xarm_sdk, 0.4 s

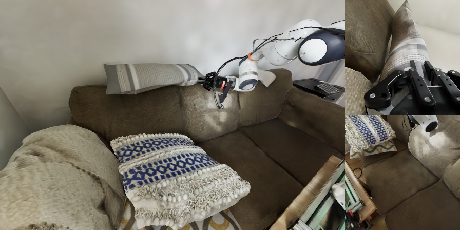R 789 66 614, 52 85 6, -22 6 97, 22. Camera 148 672 937, 69 -45 -57, -51 -86 6
arm.set_servo_cartesian([789.3, 65.6, 613.9, 86.6, 12.5, 148.1])
arm.set_gripper_position(212)

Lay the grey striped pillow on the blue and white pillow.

arm.set_servo_cartesian([787.0, 66.9, 631.7, 86.0, 13.0, 148.0])
arm.set_gripper_position(3)
